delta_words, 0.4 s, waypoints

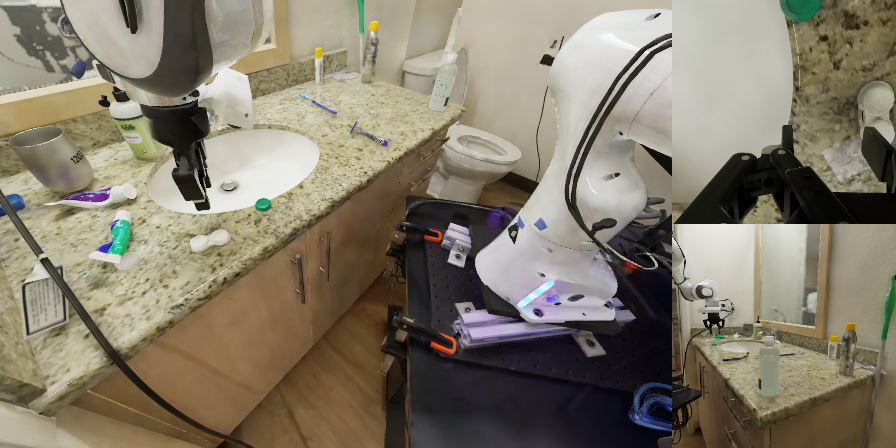R -215 303 360, -6 100 3, 27 5 -96, 54. Camera 369, 3 71 70, 100 -4 0

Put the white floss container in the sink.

R right 9 up 15 near 35 tipnear 1 ccw 4 tipright 3 open 1
